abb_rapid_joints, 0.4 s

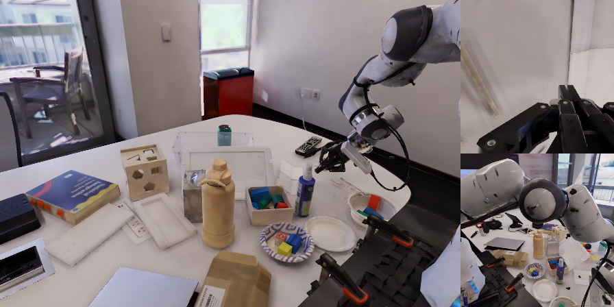R joints -45 67 -3 -83 68 135 -48, 536 -416 44, 53 35 -77, 64 44 63, 4. Camera 35 516 639, 65 -60 -47, -67 -75 2
MoveAbsJ [-44.7,66.7,-3.3,-83.0,68.5,134.9,-48.3], vmax, fine, tool0;
g_MoveTo 3.8;

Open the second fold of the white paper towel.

MoveAbsJ [-22.6,64.1,-14.2,-88.0,56.1,147.2,-23.2], vmax, fine, tool0;
g_MoveTo 0.1;
